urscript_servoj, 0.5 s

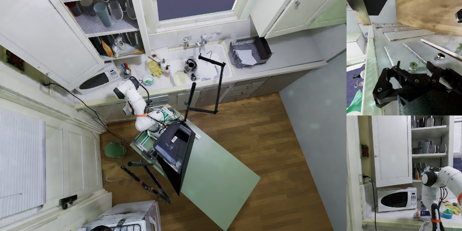R joints -14 60 8 -127 -87 109 108, 277 -217 -148, -25 -87 -43, 28 36 -89, 88. Camera -373 123 1689, 18 -21 -96, -76 -65 0
servoj([-0.2480, 1.0474, 0.1473, -2.2142, -1.5187, 1.9049, 1.8876])
rq_move(0)

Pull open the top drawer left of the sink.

servoj([-0.2404, 1.0509, 0.1479, -2.2144, -1.5199, 1.8958, 1.8914])
rq_move(126)
